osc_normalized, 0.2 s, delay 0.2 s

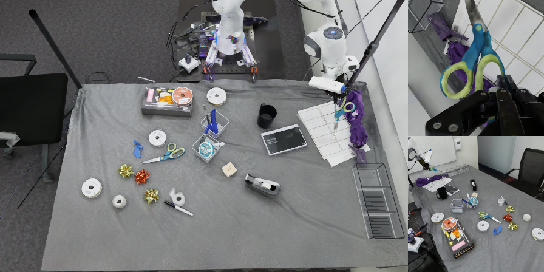R 451 443 209, 28 32 -90, -62 -65 -43, 5. Camera 1221 -157 1392, -45 1 -89, 1 100 0

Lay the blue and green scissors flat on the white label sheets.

[-0.043, 0.017, -0.097, -0.098, -0.036, 0.074, 1.00]
